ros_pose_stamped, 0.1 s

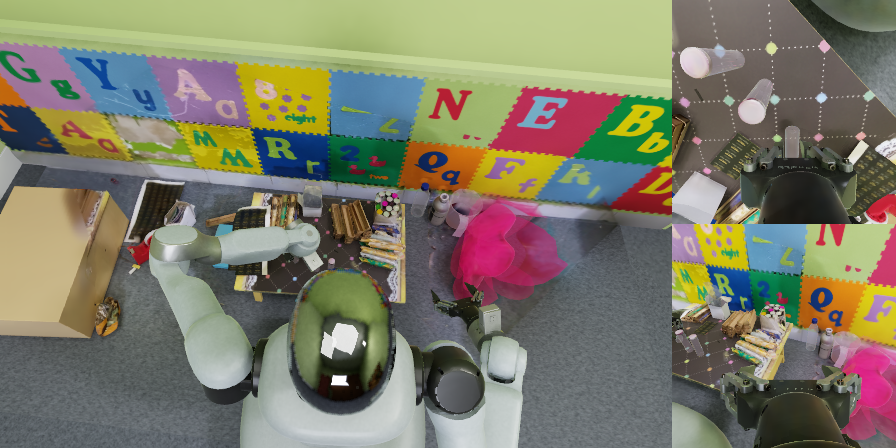R 299 -323 214, 78 22 -58, 27 -96 1, 102. L 466 162 18, 24 20 -95, -64 77 0, 26. Camera -116 13 1342, 48 0 -88, 3 -100 2
right_pose: {position: {x: 0.2990, y: -0.3226, z: 0.2140}, orientation: {x: -0.881, y: -0.125, z: -0.453, w: 0.059}}
right_gripper: {position: 0.1018}
left_pose: {position: {x: 0.4658, y: 0.1621, z: 0.0178}, orientation: {x: -0.337, y: 0.928, z: 0.052, w: 0.148}}
left_gripper: {position: 0.0260}

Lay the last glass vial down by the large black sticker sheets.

left_pose: {position: {x: 0.4664, y: 0.1630, z: 0.0181}, orientation: {x: -0.338, y: 0.928, z: 0.051, w: 0.148}}
left_gripper: {position: 0.0536}
